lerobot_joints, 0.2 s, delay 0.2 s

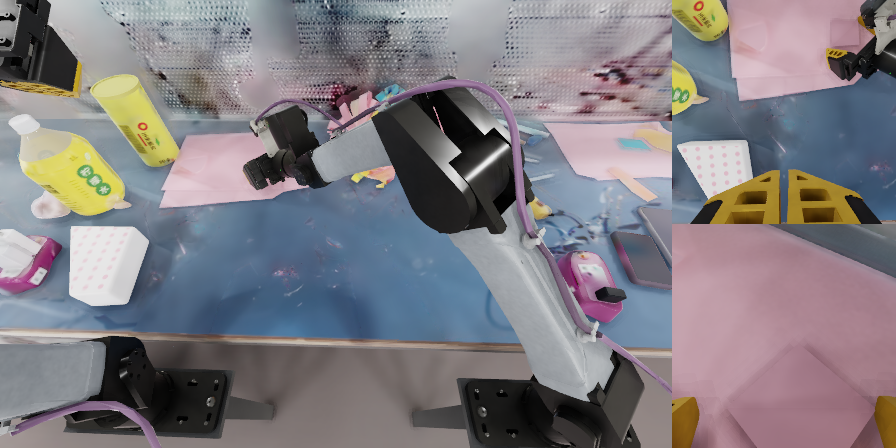R joints 43 145 101 11 -1 0, 477 183 21, 61 59 -53, 69 -72 -1, 87. L joints 13 78 99 -83 6 11, 278 316 309, 47 0 -89, 1 -100 1, 0. Camera -17 4 461, 59 3 -81, 3 -100 -2
{"right_j1.pos": 43.3, "right_j2.pos": 144.6, "right_j3.pos": 101.2, "right_j4.pos": 11.4, "right_j5.pos": -0.5, "right_j6.pos": 0.2, "right_grip.pos": 94, "left_j1.pos": 12.8, "left_j2.pos": 78.1, "left_j3.pos": 98.5, "left_j4.pos": -83.5, "left_j5.pos": 6.0, "left_j6.pos": 10.8, "left_grip.pos": 0}

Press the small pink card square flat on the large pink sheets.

{"right_j1.pos": 43.0, "right_j2.pos": 133.5, "right_j3.pos": 100.8, "right_j4.pos": 3.1, "right_j5.pos": -0.2, "right_j6.pos": 0.2, "right_grip.pos": 95, "left_j1.pos": 12.8, "left_j2.pos": 78.1, "left_j3.pos": 98.5, "left_j4.pos": -83.5, "left_j5.pos": 6.0, "left_j6.pos": 10.8, "left_grip.pos": 0}
